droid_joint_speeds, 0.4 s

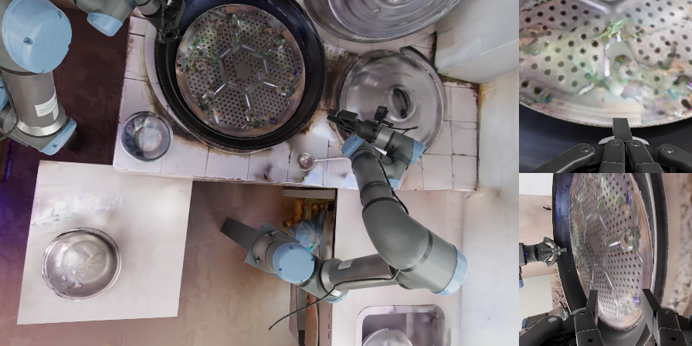R joints -91 -112 -119 -37 151 0, 508 -383 449, 3 88 -48, 1 -48 -88, 41. L joints -91 -108 -128 -26 58 75, 474 191 347, 10 -54 -84, -98 -18 -1, 0. Camera 3 2 1551, 17 -23 -96, 47 -83 28

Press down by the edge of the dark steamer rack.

[0.00, 0.00, 0.00, 0.00, 0.00, 0.00, 0.53, -0.03, -0.07, 0.00, 0.09, 0.00, -0.03, 1.00]
